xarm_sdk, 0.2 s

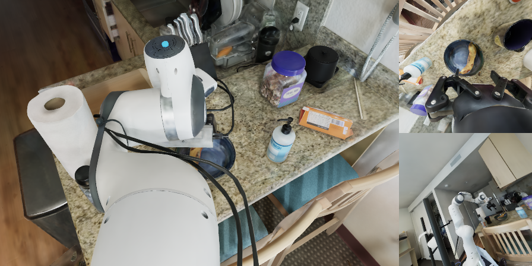R 584 18 170, 17 -9 -98, 5 100 -8, 89. Camera 127 -25 788, 61 2 -79, 3 -100 0
arm.set_servo_cartesian([584.2, 17.7, 170.1, -175.3, 9.9, 178.1])
arm.set_gripper_position(850)

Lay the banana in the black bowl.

arm.set_servo_cartesian([586.5, 17.7, 172.3, -175.7, 9.7, 178.4])
arm.set_gripper_position(847)
